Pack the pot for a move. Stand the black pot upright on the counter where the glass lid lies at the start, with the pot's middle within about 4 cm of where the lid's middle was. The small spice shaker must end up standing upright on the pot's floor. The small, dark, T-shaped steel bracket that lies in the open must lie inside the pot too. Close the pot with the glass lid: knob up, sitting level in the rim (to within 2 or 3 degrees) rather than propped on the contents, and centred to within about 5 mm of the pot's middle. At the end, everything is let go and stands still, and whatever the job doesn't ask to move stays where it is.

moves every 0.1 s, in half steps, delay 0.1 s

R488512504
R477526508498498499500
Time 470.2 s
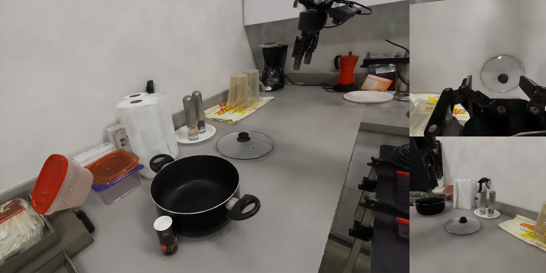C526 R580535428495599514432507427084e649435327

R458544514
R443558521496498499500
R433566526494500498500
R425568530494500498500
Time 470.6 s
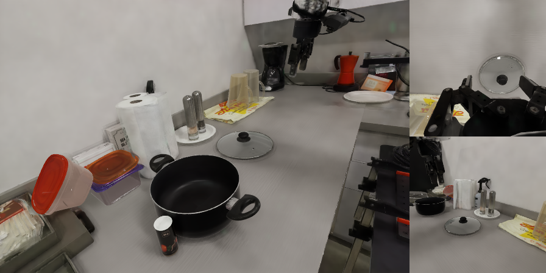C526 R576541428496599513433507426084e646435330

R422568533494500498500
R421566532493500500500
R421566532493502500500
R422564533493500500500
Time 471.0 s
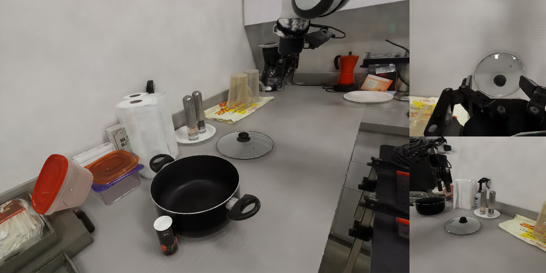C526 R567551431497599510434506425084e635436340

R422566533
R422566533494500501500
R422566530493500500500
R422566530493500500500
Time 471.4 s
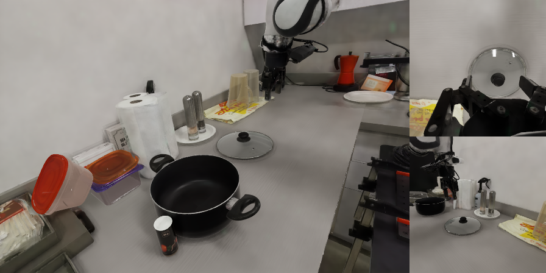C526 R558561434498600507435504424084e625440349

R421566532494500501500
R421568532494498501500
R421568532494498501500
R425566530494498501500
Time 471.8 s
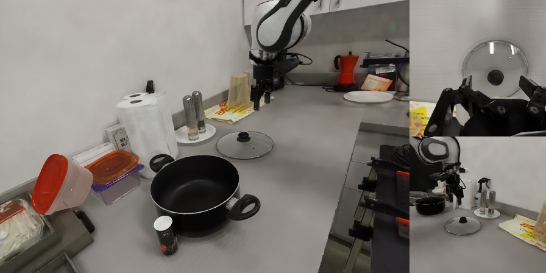C526 R547572438500600504436503423084e614446357

R440548526
R447542523494500501500
R452534520
R456530518
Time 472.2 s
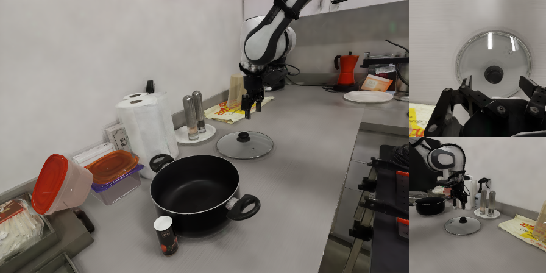C526 R540579441500600503437502423084e608452363

R461526514
R467520508
R471516506494500501500
R474512506
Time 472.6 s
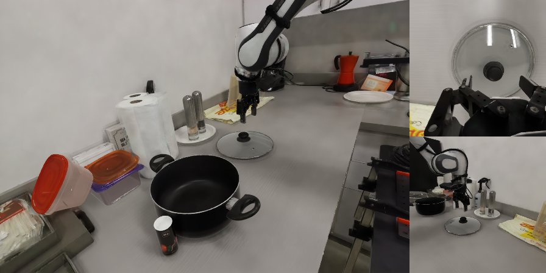C526 R537583442500600503437502422084e604456365

R475512504
R478512504
R477512501
R480510501
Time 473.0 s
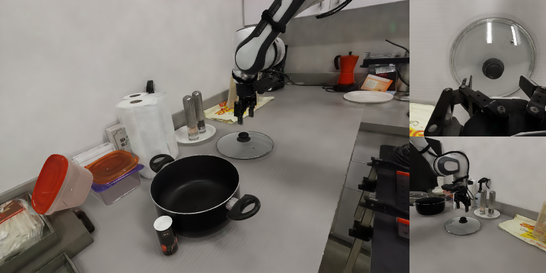C526 R534585443500600503437502422084e603458367

R484506498
R487502498
R490498497
R491498496
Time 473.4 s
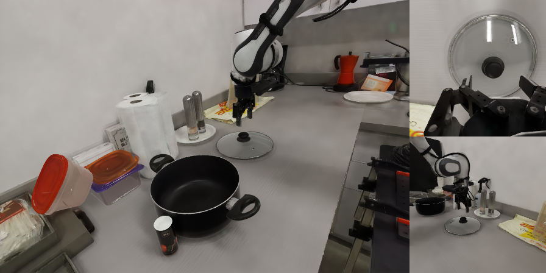C526 R533586444500600503437502422084e602459367

R492498494
R493498495
R493498495
R497498498
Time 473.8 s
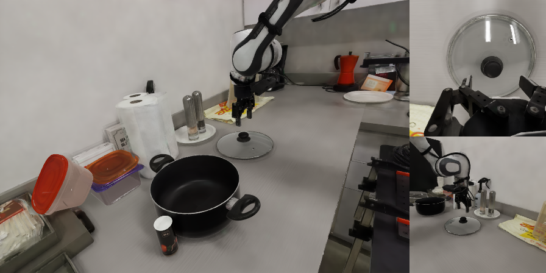C526 R533586443500600501437501423084e601459368

hold
hold
hold
hold
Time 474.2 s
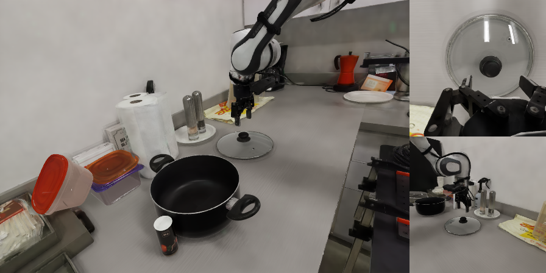C526 R532586443500600500436500423084e601460368

R502514501
R500528500
R499546502500498500491
R497554505500498500491
R493546507502498501493
R490540510
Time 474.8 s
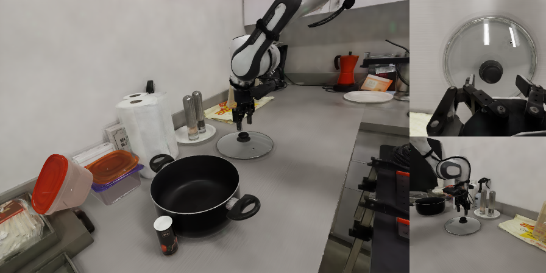C526 R533591442502600499437500423075e600462369

R490532510
R490528510504498505500
R493524510504498505500
R493522510504498505494
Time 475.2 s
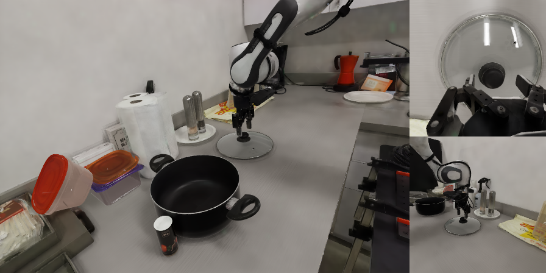C526 R533596442502600498437500423075e598465371

R493520510504498505494
R493516510
R494514508
R494512508
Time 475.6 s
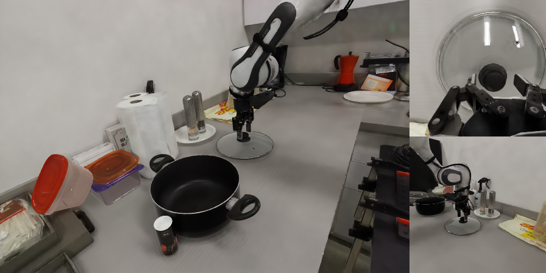C526 R533599442502600498437500422069e597467372

R494510508
R494508508
R494506508
R494504508
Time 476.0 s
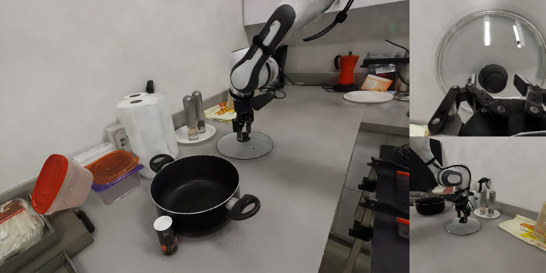C526 R533601442502600498437500422069e597467372

R494502508
R497502505
R499502502502500501460
R500502500502500501460
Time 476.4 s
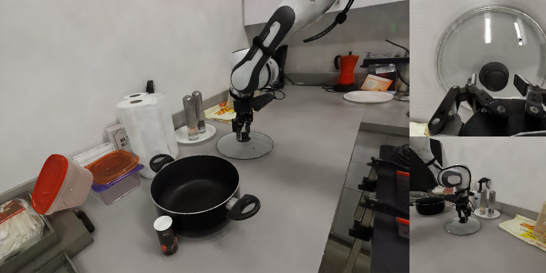C526 R532601443500600500437500422067e597468372

R501500498500500500460
R502500497500500500460
R502500497500500500460
R502500497500500500460
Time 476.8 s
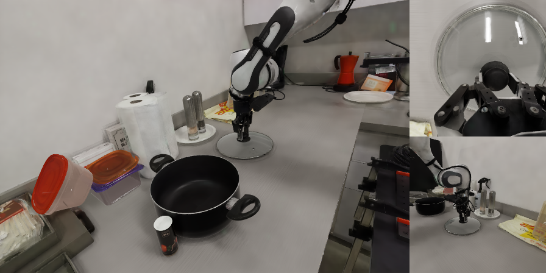C526 R532601444500600500437500422046e596468373

R502500497500500500460
R502500497
R502500497
R502500497
R502500497
R502500497
R502500497
R502500497
R502500497
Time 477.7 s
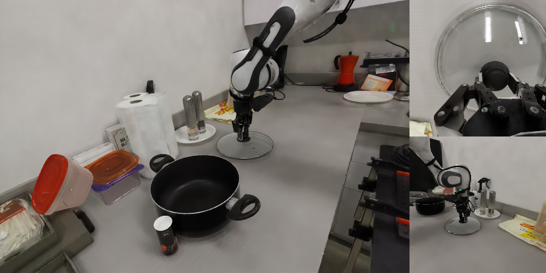C526 R532601444500600500437500422046e597468372

R502500497
R502500497
R504480498
R507462500
R520446517
R533430536
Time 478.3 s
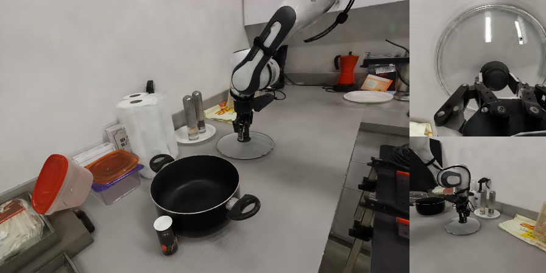C526 R532601443500600500437500422046e597467372

R549432559
R559440572
R565452578
R565462578
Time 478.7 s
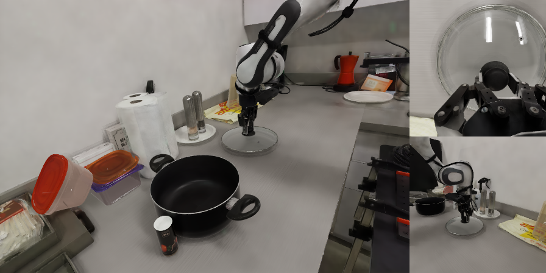C526 R539597450499600500437500422046e601465374

R562466578
R558466581
R553466584
R552468589
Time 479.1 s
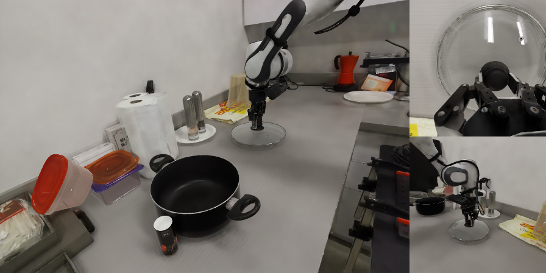C526 R551596459499600500437500422046e605465377

R551472590
R552476593
R550478595
R550480595
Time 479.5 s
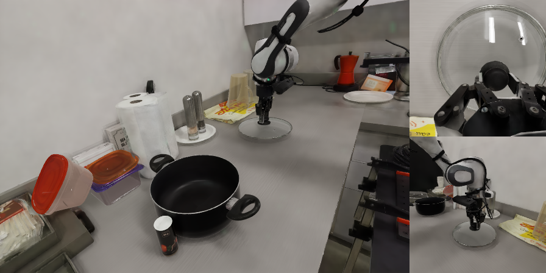C526 R561595469499600500437499422046e609466381

R552480596
R552480596
R552480596
R549480594
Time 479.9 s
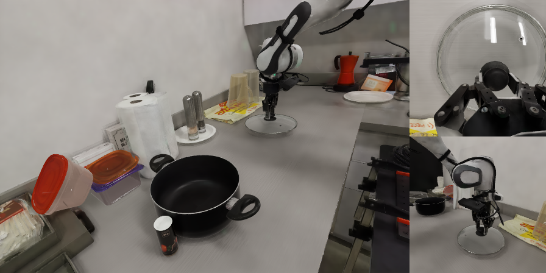C526 R572595480499600500437499422046e613470386

R532480576
R521492567
R514500556
R510504551
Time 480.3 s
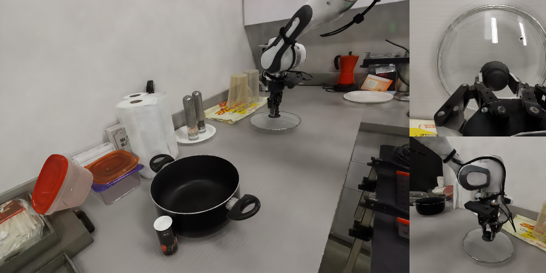C526 R578596487499600500437499422046e615473390

R508504547
R504502542
R501498537
R498496533
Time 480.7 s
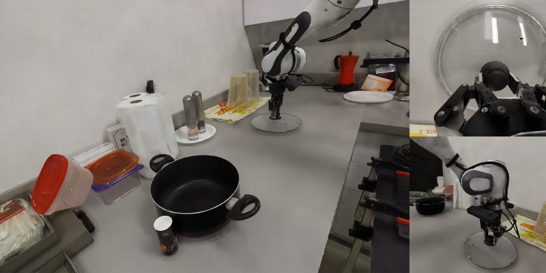C526 R580600490499600500437499422046e615477392

R495494531
R496494529
R496498527
R497500525
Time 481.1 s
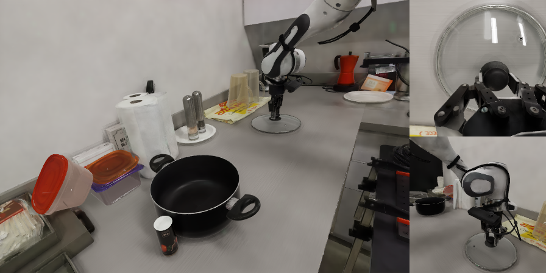C526 R580601490499600500437499422046e615478393

R497500525
R497500525
R497500525
R497500525
R497500525
R498500523
R499500519
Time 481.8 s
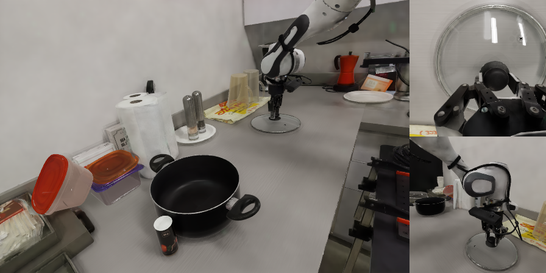C526 R580601492499600500437499422046e615479393

R501500513
R500500507
R501500506
R501500506
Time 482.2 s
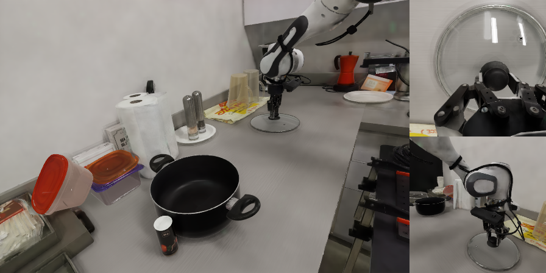C526 R580601493499600500437499422046e614480394

hold
hold
hold
hold
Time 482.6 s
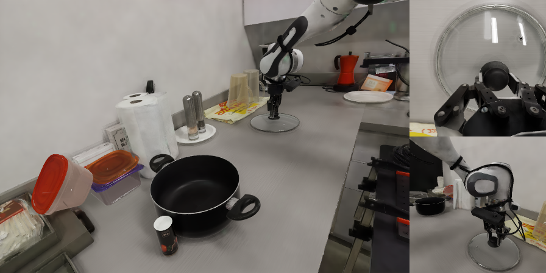C526 R580601494499600500437499422046e614481394

hold
R501500498501500498526
R501502498501500498526
R501502498501500498526
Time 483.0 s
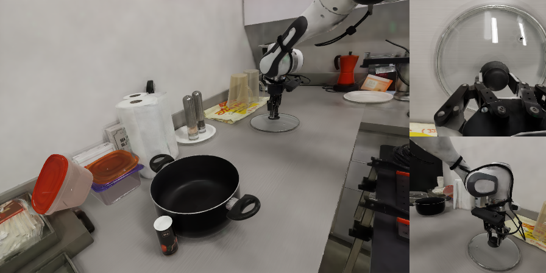C526 R580601494500600500437500422053e614481394

R498498499500500500518
R497494500500500500509
R496490502
R497472500
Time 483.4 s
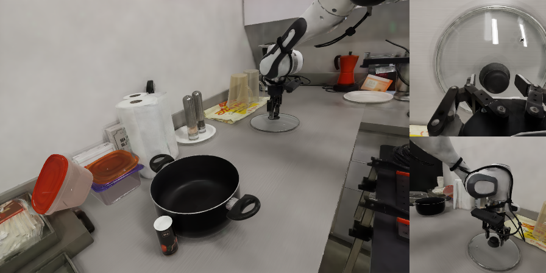C526 R580602494500600500437500422071e614481394

R498456499
R493434485
R488418469
R475422443
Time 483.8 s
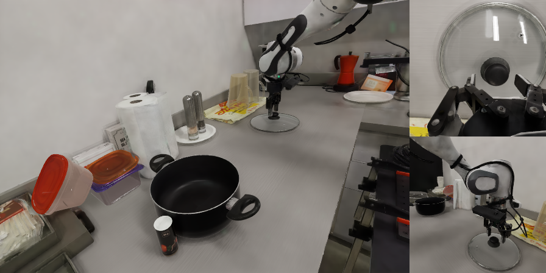C526 R578598495500600501438501422071e614480393

R466436420
R462456402
R462468395497504498500
R463474393498504496500
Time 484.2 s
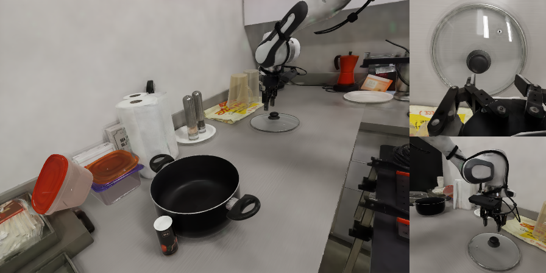C526 R571589488499600500439500421071e612473388

R465474397
R466474400502506497500
R466472402502506497500
R465472404502504497504
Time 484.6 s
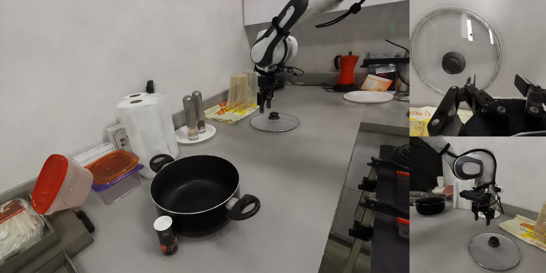C526 R563587475499600499439499421071e610466382

R465472404
R464472406
R464472406
R464472406
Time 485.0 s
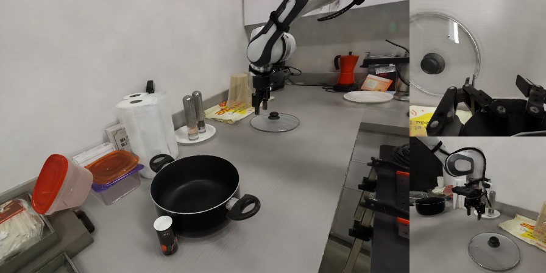C526 R555584463500600499439499421075e608461375

R462472405
R461472406
R461474406
R463474407
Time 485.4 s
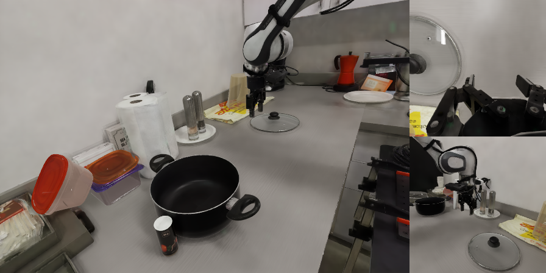C526 R546581450501600498439499421075e607456369

R463474407
R462474409
R463474410
R462474412504504501505
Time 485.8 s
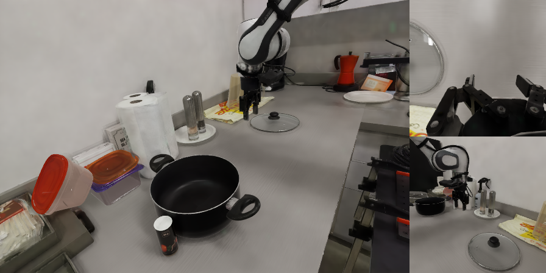C526 R539579439501600498439499421075e607454364

R462474412504504501505
R462474412504504501505
R464474413
R464474413
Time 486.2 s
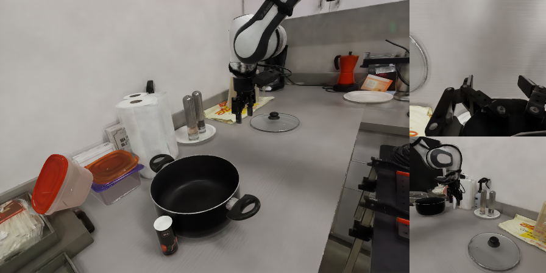C526 R530576427500600498438499421081e606451359

R464474413
R464476413
R467476412
R468478414
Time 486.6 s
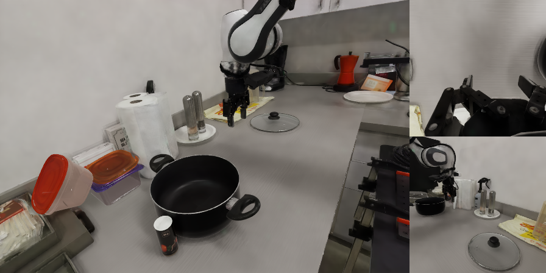C526 R521573414499600499438499421082e605450354

R469480412
R472480411
R473482410
R476484409
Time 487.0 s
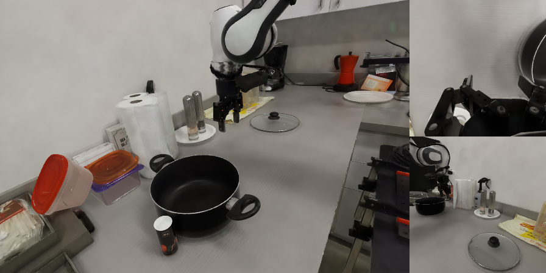C526 R513572402498600499438498421082e604449351

R480484414
R492486435
R498488444502504494500
R502488452502504494500
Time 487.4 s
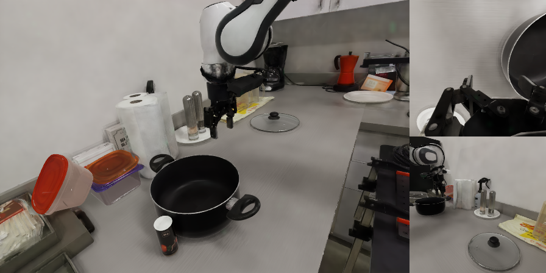C526 R507571391498600499438498421082e602449348

R501488457
R500488458
R503488468
R505488472
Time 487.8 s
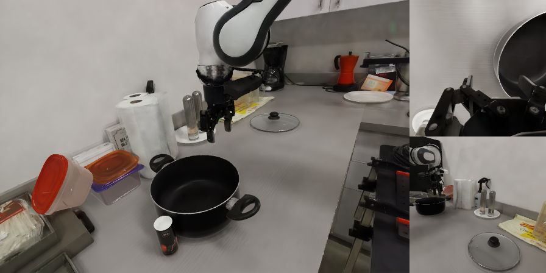C526 R505571386499600499438498422082e602449346

R506488477
R506488477
R506488477
R505488476
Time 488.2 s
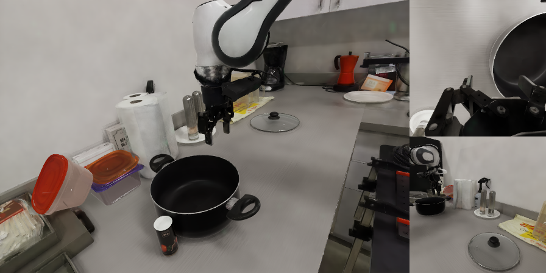C526 R504571383499600499438498422082e602449346

R506488477
R507490483
R510490490
R512490494
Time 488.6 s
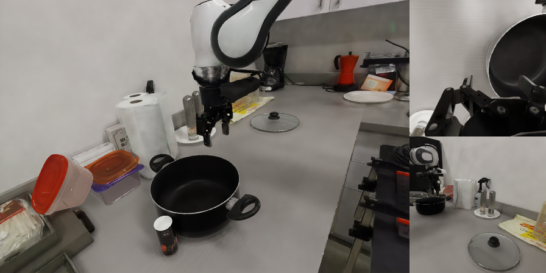C526 R503571381499600499438498422082e601449345

R512490494
R512490494
R511490495
R508490496
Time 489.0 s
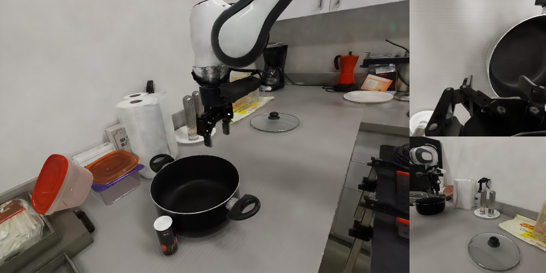C526 R503570380500600500437500422082e602448345

R506494499
R504498501
R504502501
R504504501
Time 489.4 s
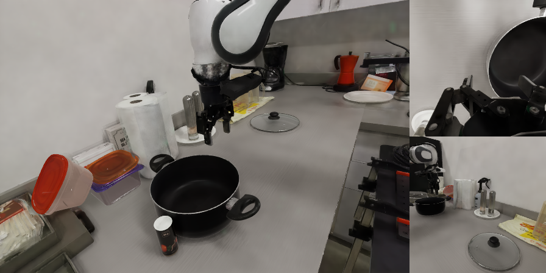C526 R504569380501600500437501422082e602448345

R503504500
R501504498
hold
hold
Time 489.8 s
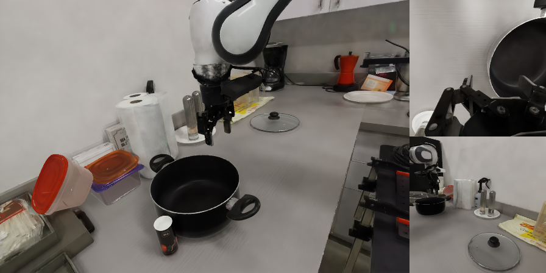C526 R504570380501600500437501423082e602448345

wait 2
R499516502500498503495
R498530503500498503495
R497550505500498503487
R494564508500498503491
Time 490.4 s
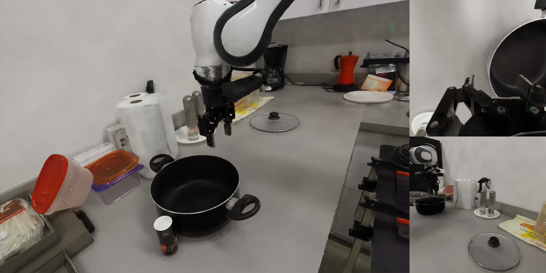C526 R505571380501600500437501422075e602448345

R490574510500498503484
R489576512500498503491
R487558511500500503493
R486550512500500503491
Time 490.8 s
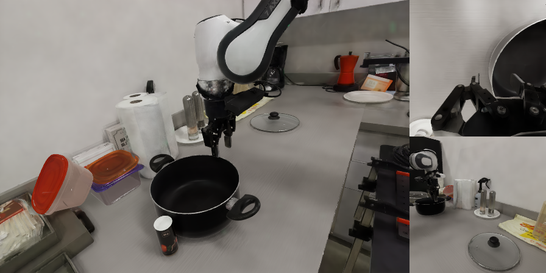C526 R506580380501600500437500422057e599450347

R486544512500500503491
R486540512500498503494
R486536512
R486534512
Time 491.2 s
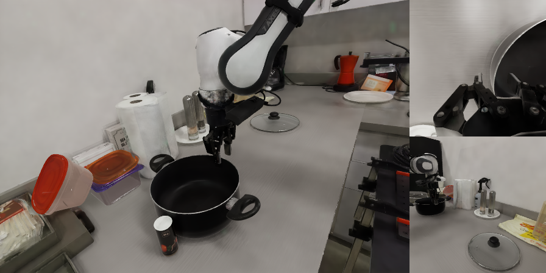C526 R506585380501600499437500423048e597453348

R486530512
R486530512
R486524512
R485522514503498502495
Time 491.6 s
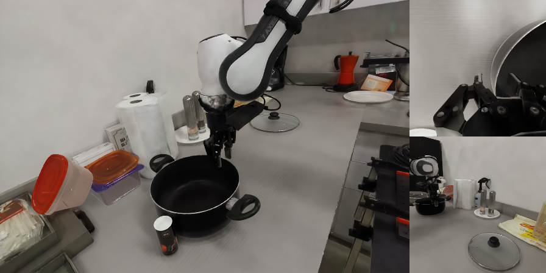C526 R506588380501600499437500423048e595454349

R485522514503498502495
R485520514502498501494
R486520512
R485516514
